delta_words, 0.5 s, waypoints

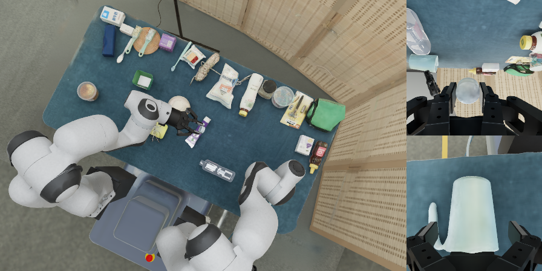R 275 1317 -127, -20 91 -36, -88 0 48, 85. L -22 1218 165, 84 46 -30, 34 0 94, 28. Camera 1405, 0 99 11, 100 0 0

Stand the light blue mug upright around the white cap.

R left 10 down 50 near 20 tipaway 0 L close 28
